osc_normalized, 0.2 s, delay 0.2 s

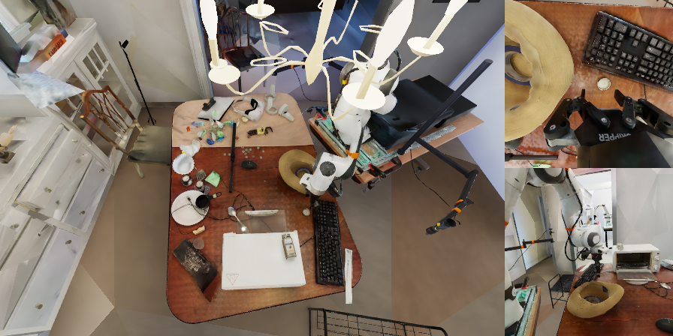R 489 276 94, 1 0 -100, 26 97 1, 71. Camera 991 578 1195, -24 -49 -84, -90 43 0

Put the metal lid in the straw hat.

[0.003, 0.016, -0.029, 0.000, 0.000, 0.000, -0.60]
